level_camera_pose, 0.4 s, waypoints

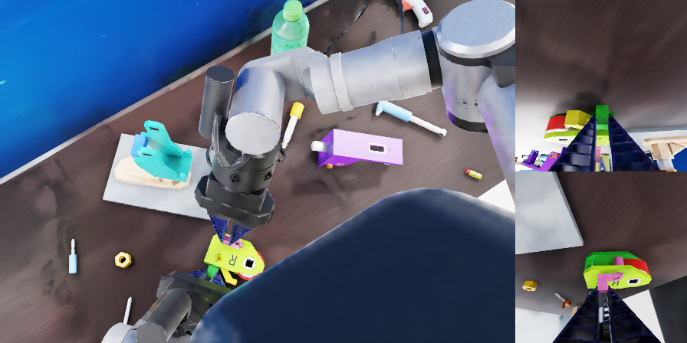R -50 818 133, -17 90 -40, 94 4 -33, 13. L -80 858 76, 14 91 40, -95 1 31, 16. Camera 878, 0 96 29, 100 0 0
R487705283483590460594504467013 L480714269514591540405501531016

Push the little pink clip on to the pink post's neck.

R488705283486590459594500467000 L480714269514591540405501531000
